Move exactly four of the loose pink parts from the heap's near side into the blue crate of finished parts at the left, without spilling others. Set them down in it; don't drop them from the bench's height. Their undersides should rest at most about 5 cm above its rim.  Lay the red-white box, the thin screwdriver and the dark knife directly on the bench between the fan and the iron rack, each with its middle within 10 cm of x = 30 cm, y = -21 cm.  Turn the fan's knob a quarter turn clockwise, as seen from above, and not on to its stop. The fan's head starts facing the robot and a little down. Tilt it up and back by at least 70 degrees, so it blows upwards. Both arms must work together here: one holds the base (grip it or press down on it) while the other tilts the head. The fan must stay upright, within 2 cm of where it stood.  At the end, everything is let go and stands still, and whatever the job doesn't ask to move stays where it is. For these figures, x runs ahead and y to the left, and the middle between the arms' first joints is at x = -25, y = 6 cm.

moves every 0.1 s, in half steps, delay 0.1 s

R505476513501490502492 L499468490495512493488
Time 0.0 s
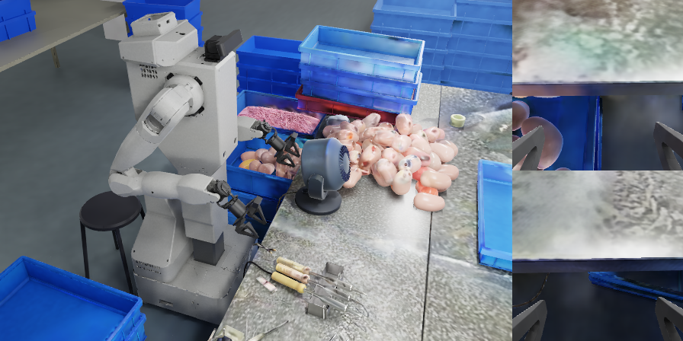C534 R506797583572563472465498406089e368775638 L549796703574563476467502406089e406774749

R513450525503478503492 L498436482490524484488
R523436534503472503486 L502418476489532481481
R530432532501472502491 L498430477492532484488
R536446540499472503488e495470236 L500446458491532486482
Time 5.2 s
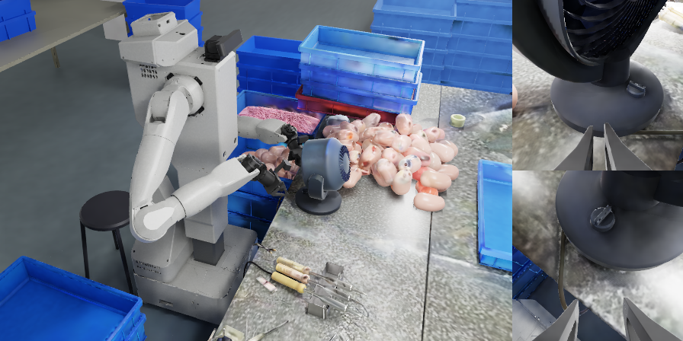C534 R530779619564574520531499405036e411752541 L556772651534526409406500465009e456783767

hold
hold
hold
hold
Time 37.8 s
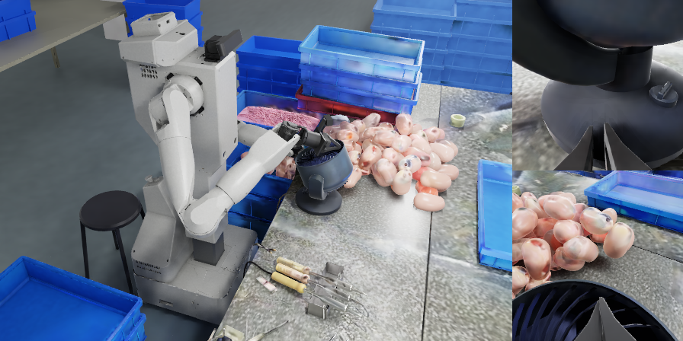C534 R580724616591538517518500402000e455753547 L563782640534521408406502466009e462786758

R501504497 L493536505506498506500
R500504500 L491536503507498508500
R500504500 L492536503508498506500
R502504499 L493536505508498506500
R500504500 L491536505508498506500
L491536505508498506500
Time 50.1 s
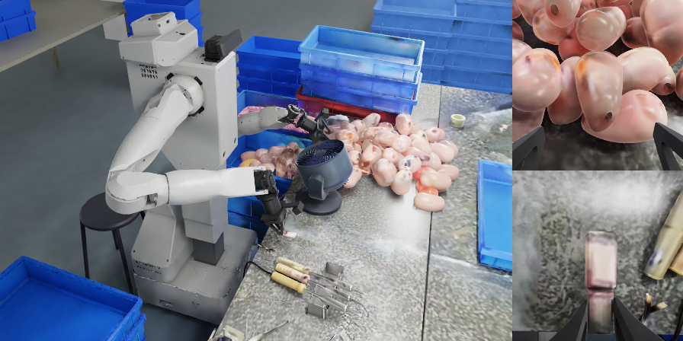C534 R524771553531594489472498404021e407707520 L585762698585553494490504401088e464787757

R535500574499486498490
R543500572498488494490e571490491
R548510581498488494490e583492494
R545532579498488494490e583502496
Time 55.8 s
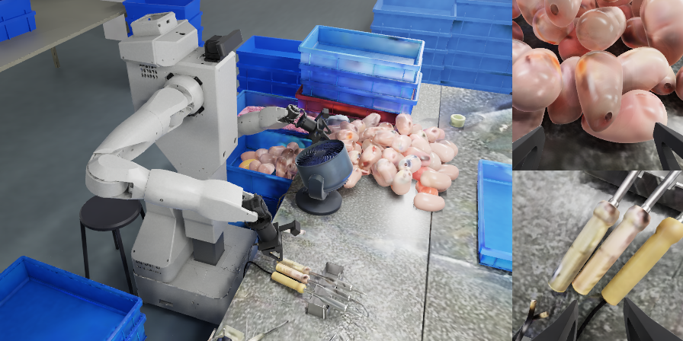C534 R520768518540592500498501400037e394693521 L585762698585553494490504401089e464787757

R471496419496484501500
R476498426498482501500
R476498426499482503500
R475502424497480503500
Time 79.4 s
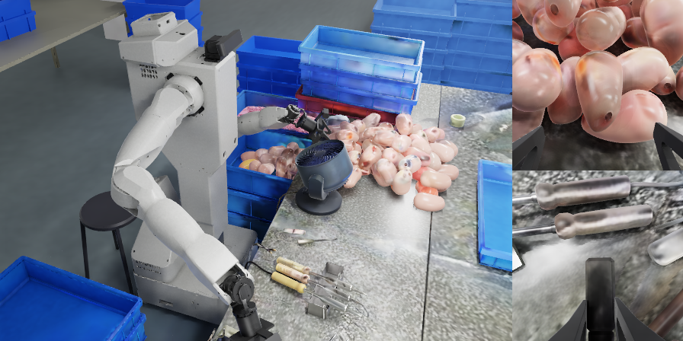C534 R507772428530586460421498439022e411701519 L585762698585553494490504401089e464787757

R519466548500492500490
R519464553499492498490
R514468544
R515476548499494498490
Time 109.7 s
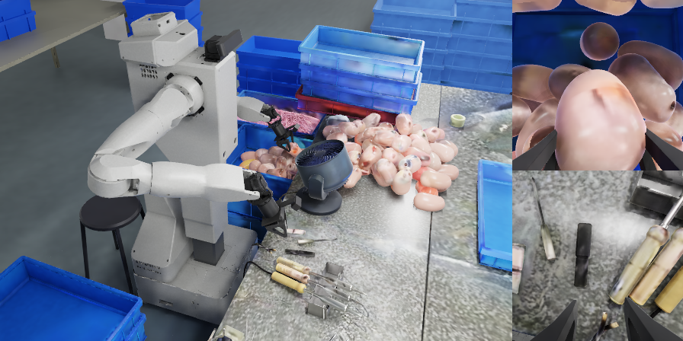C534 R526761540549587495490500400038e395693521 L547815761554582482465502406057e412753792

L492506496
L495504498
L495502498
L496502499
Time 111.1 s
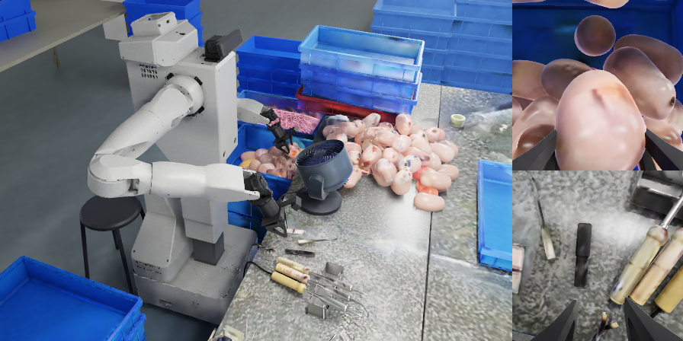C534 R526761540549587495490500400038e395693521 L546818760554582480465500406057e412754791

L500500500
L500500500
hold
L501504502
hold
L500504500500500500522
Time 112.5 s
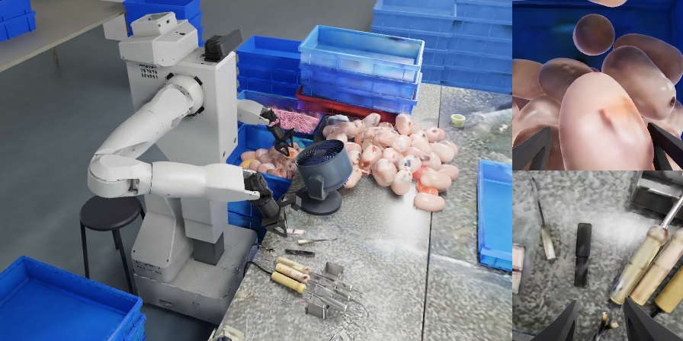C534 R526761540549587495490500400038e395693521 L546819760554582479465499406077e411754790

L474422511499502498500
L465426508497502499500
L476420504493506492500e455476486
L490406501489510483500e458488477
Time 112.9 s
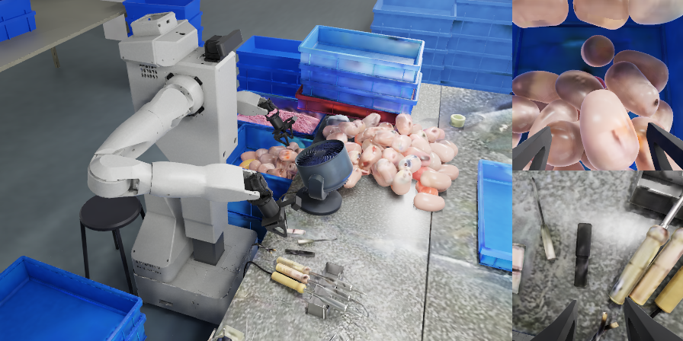C534 R526761540549587495490500400038e395693521 L544802761557579477464500407077e407750791

L507398502489510474500
L510400499489512474500
L520410495490514478500e499520479
L529414492491514482500e521540475
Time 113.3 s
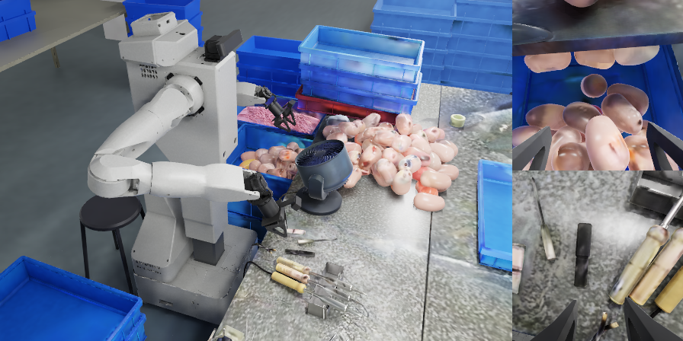C534 R526761540549587495490500400038e395693521 L547782761567566466456499410077e403750788

L549424489493512486500
L563430481493514487500
L568442478500516494500e591534533
L569454479504514499500e599532533
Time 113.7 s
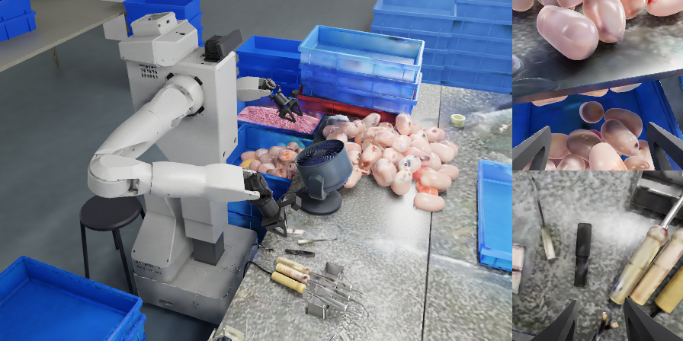C534 R526761540549587495490500400038e395693521 L555769759569559457448499415077e411755788

L548468485501508497500
L545478484502510499505
L553482481504512505505
L567480478505512507505
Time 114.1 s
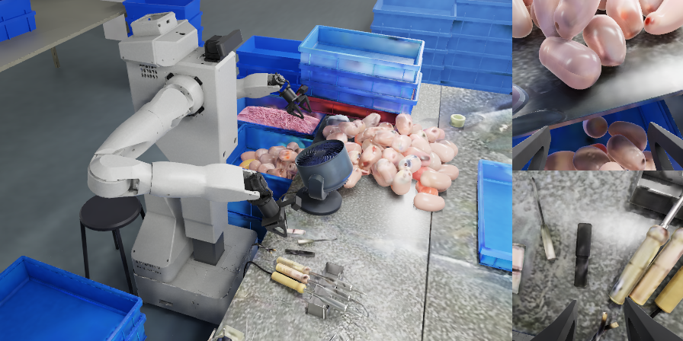C534 R526761540549587495490500400038e395693521 L565764757566560454443501418080e425759794

L574466476505514502500
L570470475503514503500
L565478474505512507500
L567476478506512506500e599450558
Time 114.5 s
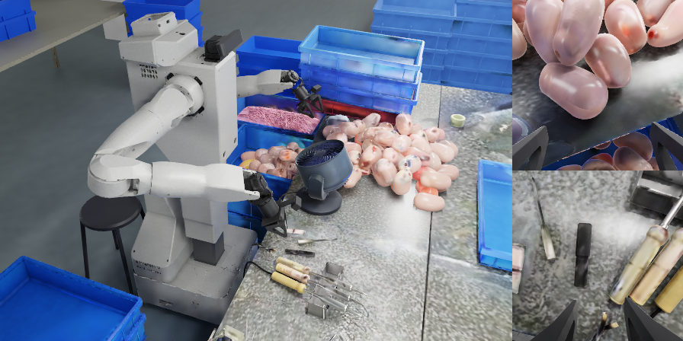C534 R526761540549587495490500400038e395693521 L578760752560564451436500423083e444756802

L568472478506514504500e601436562
L567476480506512504505e597430557
L563480481506512504505e591436546
L552478484505510502500e577440536
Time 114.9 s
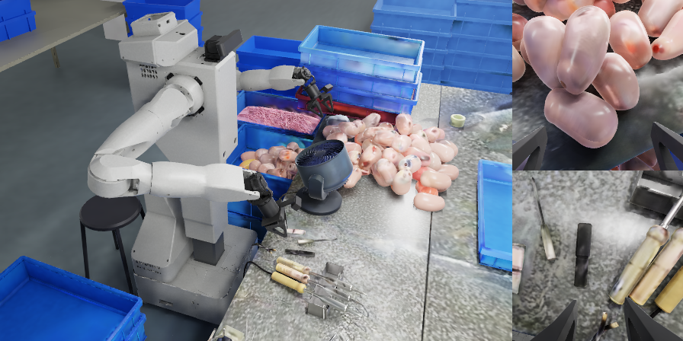C534 R526761540549587495490500400038e395693521 L589757749553567449431499428086e460748811

L531484493504506501500
L521490494
L518496491501504504500
L520494491e533446526
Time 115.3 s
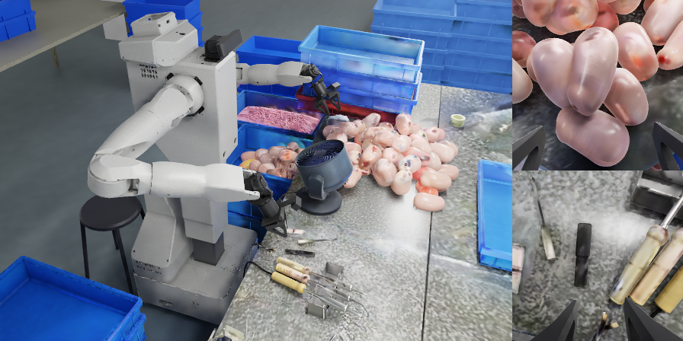C534 R526761540549587495490500400038e395693521 L595755747551569448428500430087e470740816

L519488493e530436532
L516492496504504501500
L504512494504506505500
L505514496502504506500
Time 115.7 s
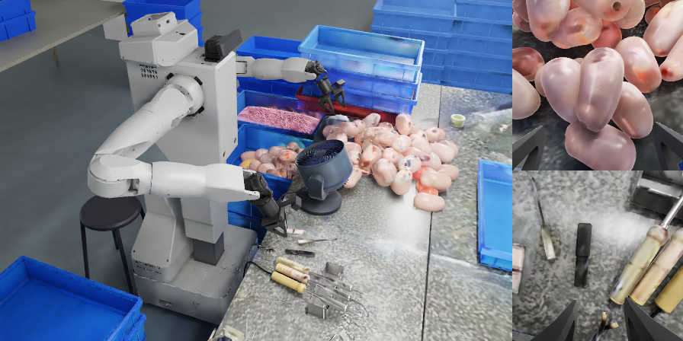C534 R526761540549587495490500400038e395693521 L600751745550569448427502432087e476732819

L507506495e519452519
L505500496e514456516
L498506501
L494514500
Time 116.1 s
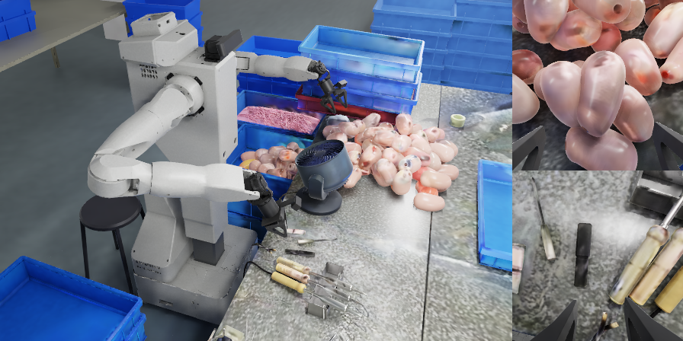C534 R526761540549587495490500400038e395693521 L602750745549569447426501433087e479727821

L492516501
L492514501
L492514501
L494510500
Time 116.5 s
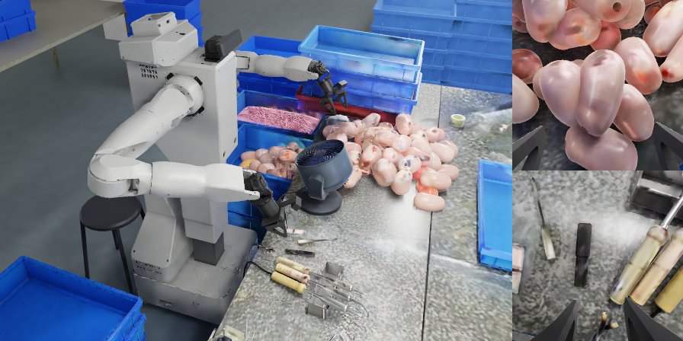C534 R526761540549587495490500400038e395693521 L601751745549570447426501433087e479726821

L498506501
hold
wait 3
L507516495511512494494
L514532491519524487494
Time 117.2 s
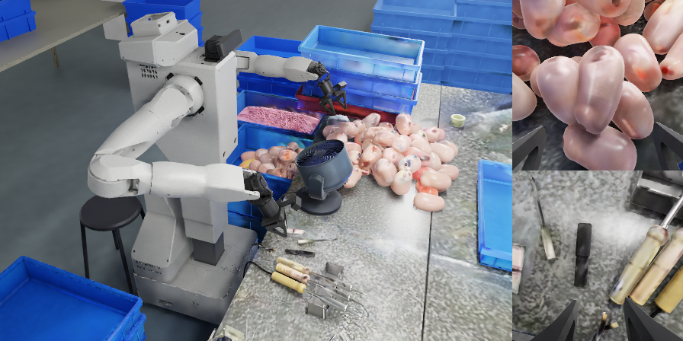C534 R526761540549587495490500400038e395693521 L601752745548570447426500433087e479726822

L515546488524528485487
L519540487524528483491
L518538485515520488493
L519536482509512495500
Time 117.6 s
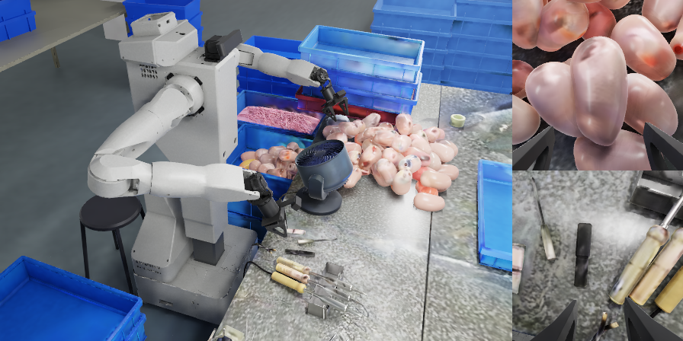C534 R526761540549587495490500400038e395693521 L604761742547572449416518449072e484718823

L523526481504504499500
L527516480e540478494
L526488484500500494460e526492495
L522474490500500494460
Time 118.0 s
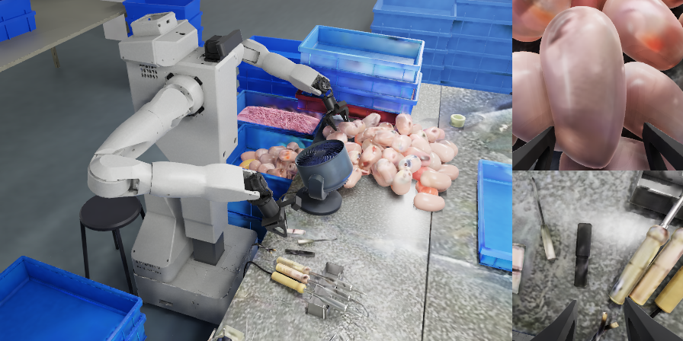C534 R526761540549587495490500400038e395693521 L605771740544575450414519453071e490712823

L509478490499502496468
L507482491497502497481
L506482492497502497481
L507480491497502497481
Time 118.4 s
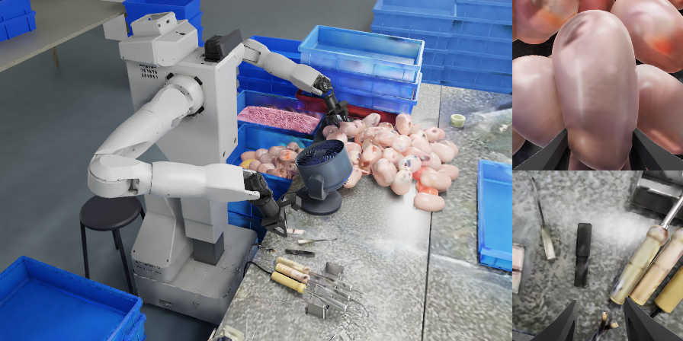C534 R526761540549587495490500400038e395693521 L607771740545575451415521452044e491712823

L503466497491494503490
L499450503484484508490
L499440509481478507490
L496452512482476509490
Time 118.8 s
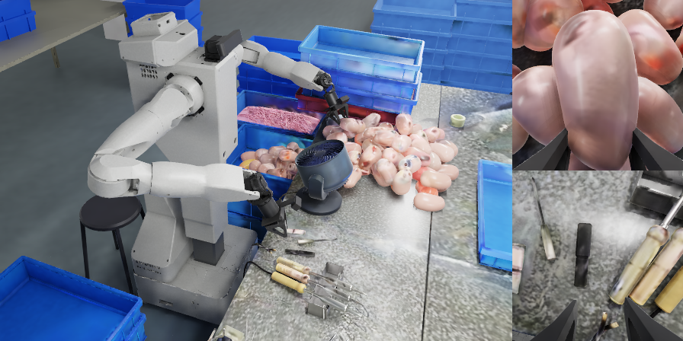C534 R526761540549587495490500400038e395693521 L606764740545573449417514447044e489715823

L493458511483476511490
L495450510483478511490
L503462508489486504490
L506482504496494499490e496496501
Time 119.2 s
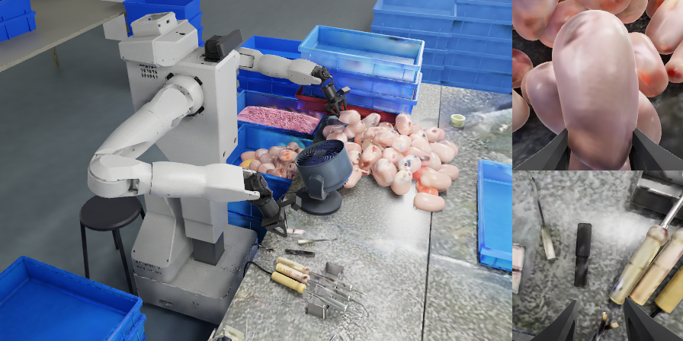C534 R526761540549587495490500400038e395693521 L604757741546571447424501435044e484722822

L503498503e499488504
hold
L499506504
L498508505
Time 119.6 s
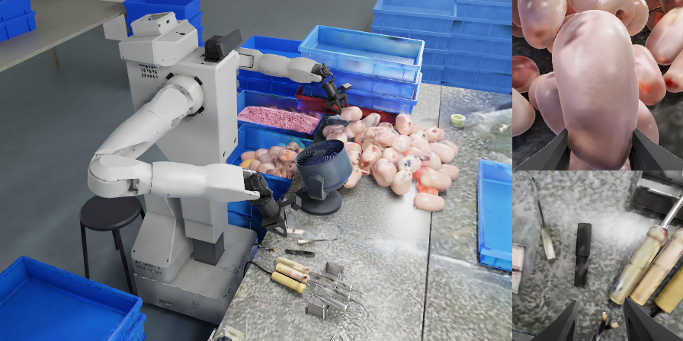C534 R526761540549587495490500400038e395693521 L606753741548569446426499433044e484722822

L499506504
hold
hold
hold
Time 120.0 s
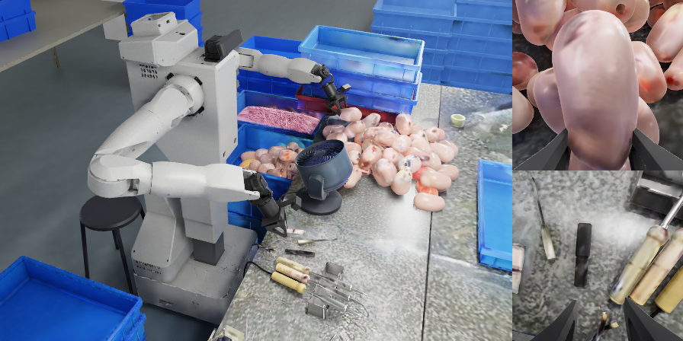C534 R526761540549587495490500400038e395693521 L605754741548570447426499433044e483723822

L476502517499496496490
L452506532496494495490
L434518541492490496490
L423540540492490503490
L424534538494490500490
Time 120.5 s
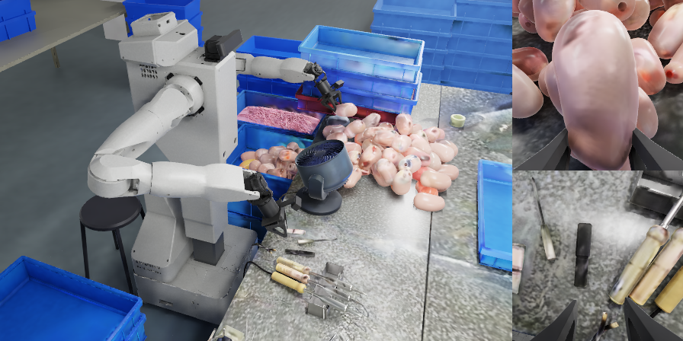C534 R526761540549587495490500400038e395693521 L598753747554566448429502429044e471729821

L431518540494490496490
L433516539494490496490
L431520538493492498490
L431520538493492498490e399550455
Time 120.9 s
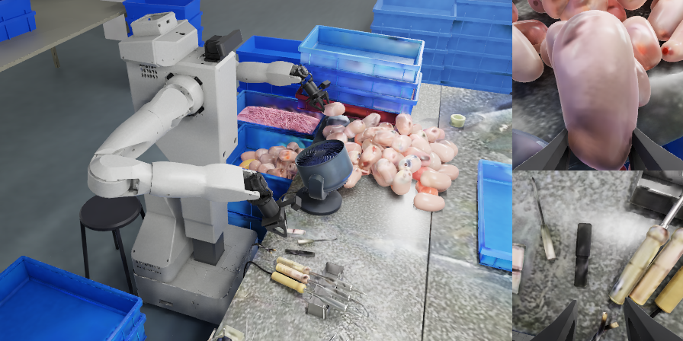C534 R526761540549587495490500400038e395693521 L586755755560562450434503425044e452737818

L431520540493490498490e399558445
L432518541492488496490e397558437
L431512544492488494490e395550433
L431520544494488496490e401544431
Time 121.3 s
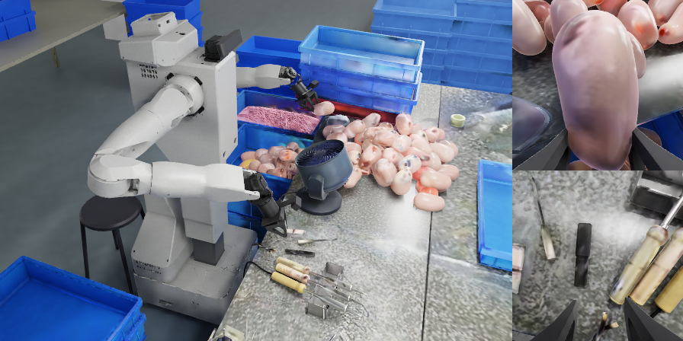C534 R526761540549587495490500400038e395693521 L576758762563560451438502422044e437744811

L431532544493488498490e407540429
L438548541496486501490e420536431
L448554540498486505490
L464560530498490507490
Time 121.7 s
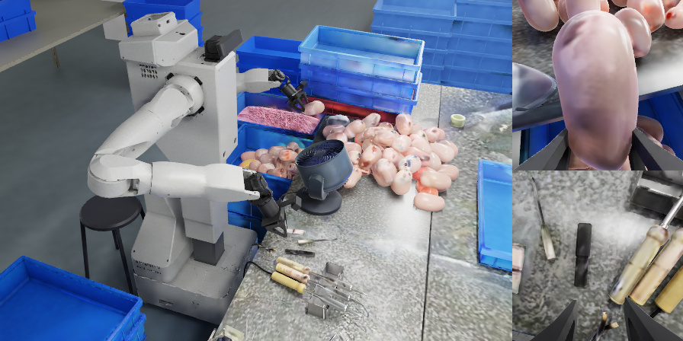C534 R526761540549587495490500400038e395693521 L565763770569557455444502417044e421751799

L475566526501492510490e478530457
L488572521504494511490e498540458
L499572515502492512490
L512568509501492510490
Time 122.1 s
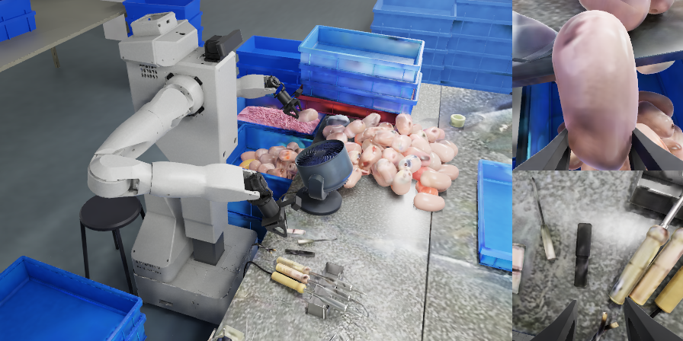C534 R526761540549587495490500400038e395693521 L558779778566565462450500413044e415755791

L515564507504494511490e526530484
L519560510506496511490e530534483
L519562506504496511490
L518564502501496510490
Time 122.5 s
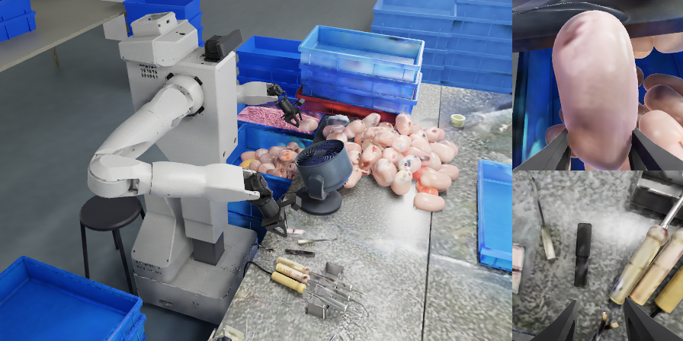C534 R526761540549587495490500400038e395693521 L559793782562572469454501411044e417759789

L513568508504494511490
L516564509506494511490
L515562505505496509490e527524486
L510558499503500508490e522524484
